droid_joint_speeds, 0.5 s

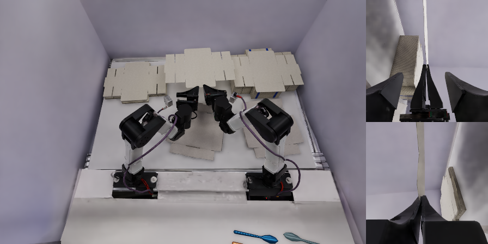R joints 39 113 45 64 32 92, 432 -31 148, 99 12 -7, -7 0 -100, 2. L joints -45 110 40 66 -39 -93, 395 22 149, 99 -10 -6, 6 0 100, 66. Camera -195 47 964, 46 4 -88, 1 -100 -4

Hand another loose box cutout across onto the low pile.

[0.00, 0.00, 0.00, 0.00, 0.00, 0.00, 1.00, 0.06, 0.06, 0.07, -0.01, 0.06, 0.01, 0.24]
